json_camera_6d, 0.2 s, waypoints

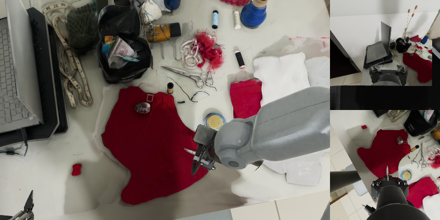R 102 126 1142, -16 20 97, 34 -91 24, 8. L -365 196 990, 6 -62 78, 100 8 -1, 89. Camera 1215, 0 -26 -97
{"right": {"position": [0.102, 0.126, 1.142], "rotation": [-0.927, -0.366, -0.082, 0.337, -0.909, 0.245], "gripper": 0.008}, "left": {"position": [-0.365, 0.196, 0.990], "rotation": [0.051, -0.777, -0.627, 0.997, 0.075, -0.013], "gripper": 0.089}}

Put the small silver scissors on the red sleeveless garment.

{"right": {"position": [0.090, 0.122, 1.145], "rotation": [-0.925, -0.369, -0.086, 0.340, -0.909, 0.242], "gripper": 0.001}, "left": {"position": [-0.365, 0.196, 0.990], "rotation": [0.051, -0.777, -0.627, 0.997, 0.075, -0.013], "gripper": 0.089}}
